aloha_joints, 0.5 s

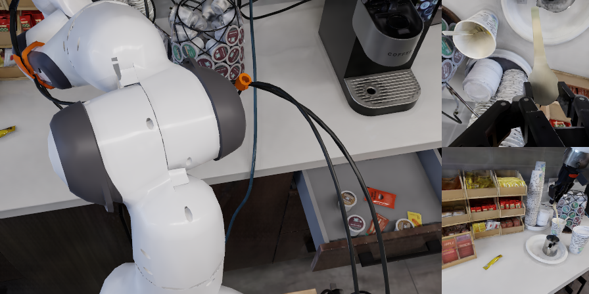R joints -25 7 41 -118 -22 142 22, 633 145 274, 35 -5 -93, -11 99 -10, 33. Camera -212 -27 1107, 55 -8 -83, -14 -99 0
[-0.434, 0.123, 0.707, -2.062, -0.380, 2.482, 0.378, 0.38]

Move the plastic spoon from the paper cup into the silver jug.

[-0.406, 0.057, 0.705, -2.192, -0.448, 2.619, 0.513, 0.00]
